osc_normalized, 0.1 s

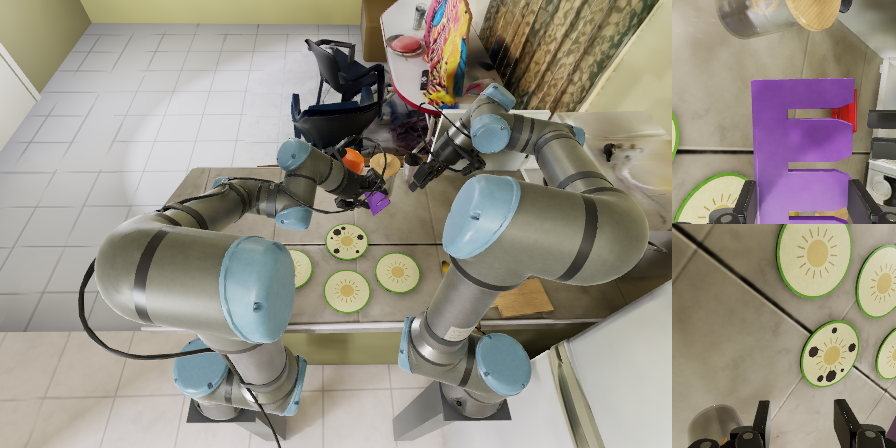R 492 -201 205, -14 46 -88, -59 67 45, 46. L 440 -78 211, 19 -69 -70, 19 -68 71, 62. Camera -191 47 997, 57 -2 -82, -1 -100 1

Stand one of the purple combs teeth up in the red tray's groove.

[-0.004, 0.110, 0.055, 0.067, 0.089, -0.100, -0.04, 0.000, 0.000, 0.000, 0.000, 0.000, 0.000, 0.50]
